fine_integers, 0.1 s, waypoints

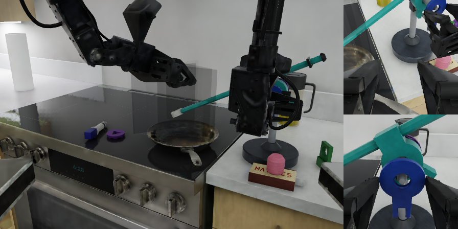R 401 -228 201, 90 -44 0, -44 -90 1, 51. L 347 -22 256, 57 -76 -31, -80 -60 0, 41. Camera -290 7 397, 94 0 -33, 0 -100 0
40104,-22762,20097,19723,-4460,19625,5137,34678,-2153,25551,19630,-9746,14185,4050

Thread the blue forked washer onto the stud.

40540,-22906,20202,19641,-4541,19714,3798,34674,-2126,25549,19648,-9742,14256,4028
